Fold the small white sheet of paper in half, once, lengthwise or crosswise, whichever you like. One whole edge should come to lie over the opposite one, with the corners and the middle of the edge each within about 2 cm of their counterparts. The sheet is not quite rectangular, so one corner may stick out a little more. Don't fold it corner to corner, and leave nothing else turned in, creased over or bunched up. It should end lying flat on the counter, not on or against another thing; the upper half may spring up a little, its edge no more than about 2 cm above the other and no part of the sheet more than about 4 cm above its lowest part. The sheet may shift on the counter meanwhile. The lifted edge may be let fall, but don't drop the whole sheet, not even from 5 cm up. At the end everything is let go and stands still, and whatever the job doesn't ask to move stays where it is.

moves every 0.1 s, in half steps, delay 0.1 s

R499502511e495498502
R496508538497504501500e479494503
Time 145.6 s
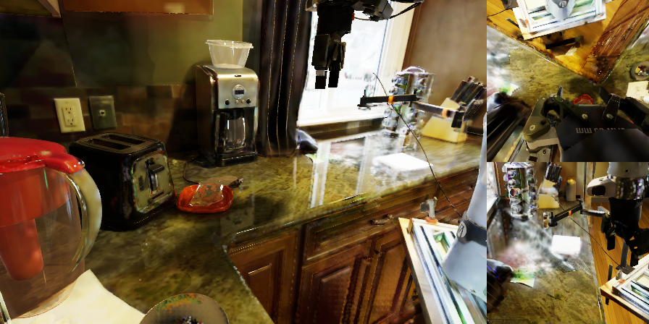C521 R546519407500600495444496417084e654451357

R494518582496510503500e455488509
R498532642496516504500e426480518
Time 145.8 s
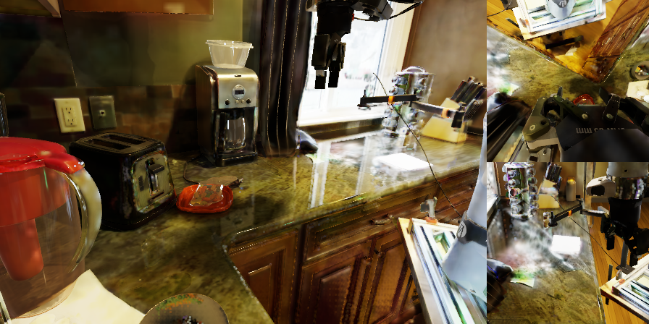C521 R546519408499600495443496418084e653451357

R507548699493520505500e397476535
R528564750491526504500e374474559
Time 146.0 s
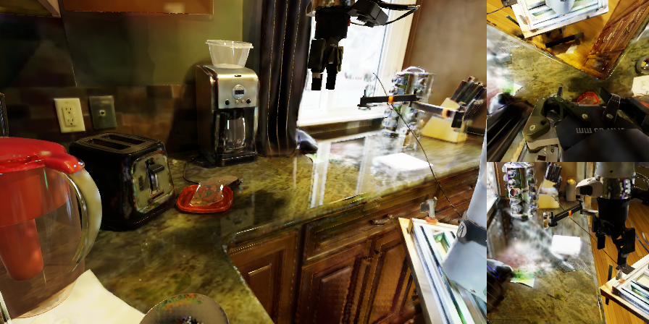C521 R547522418498600495440495420084e650450358

R562580789491530504500e360480591
R547560717492522503500e390486579
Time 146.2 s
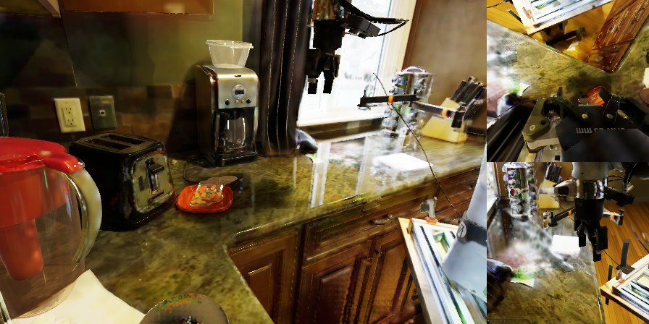C521 R551526436495600494434493425084e643448360

R582574732494524504500e397496602
R630586752498528504500e410508625
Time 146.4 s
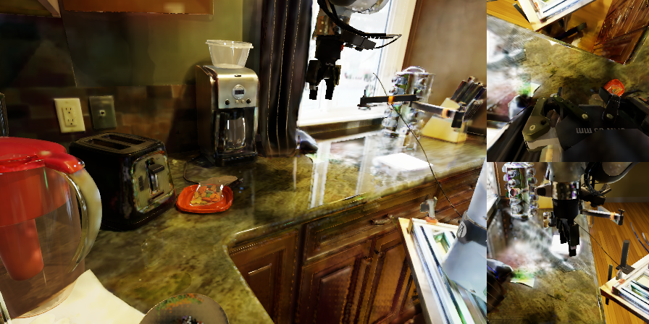C521 R558533455494600493428491431084e635447366

R607564696500520504500e434510599
R670586718501524503500e446520625
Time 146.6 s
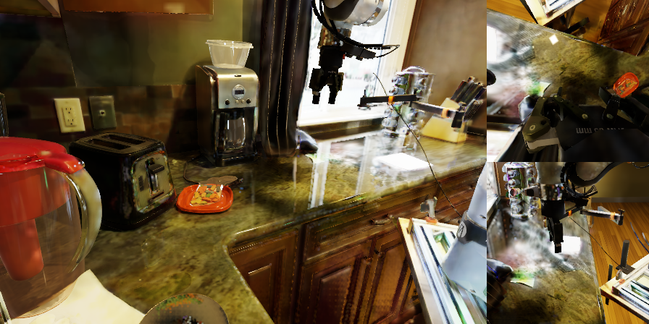C521 R567539471493600494424491436084e629447373

R727604725502530501500e463532645
R682580673502522501500e474528617
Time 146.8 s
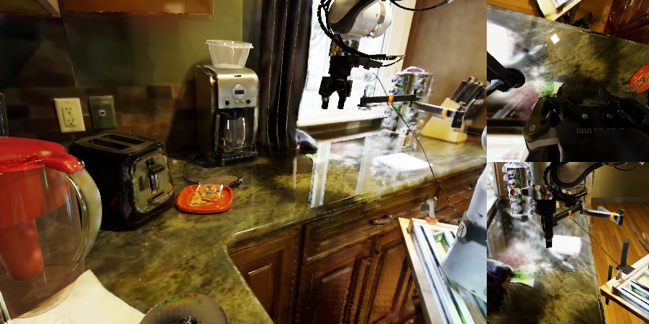C521 R580545486492600495419491441084e626448380

R739602670503526499500e490542634
R656570613503516499500e498532597
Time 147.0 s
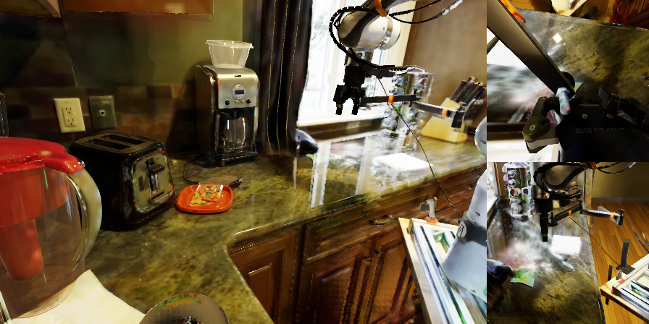C521 R599553499492600496415492448084e625450389

R714588613504520497500e516544611
R769604602504522496500e535556621
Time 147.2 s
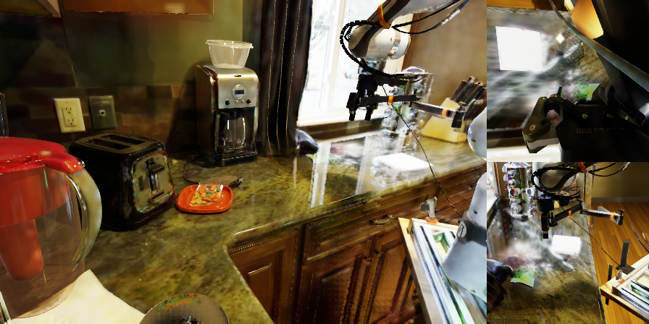C521 R615559507494600497412493453084e625453396

R713582579504516497500e532548597
R749594561503518495500e548556600
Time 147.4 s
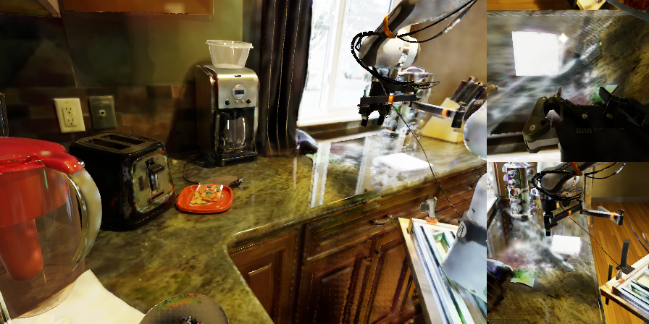C521 R634566513495600499409495459084e627456403

R751594540503518495500e558560594
R753594523504518493500e564562586
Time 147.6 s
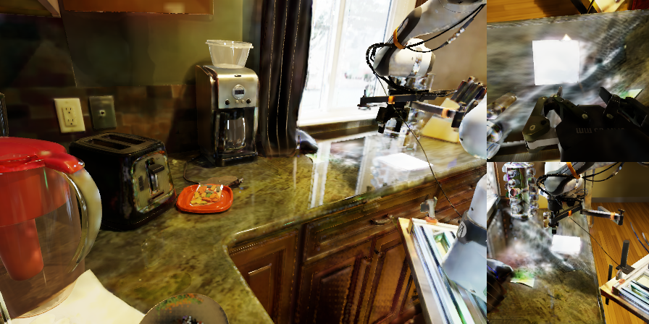C521 R653573516497600499407497464084e631459409

R726584509501514494500e562558572
R660560507502508496500e549546554
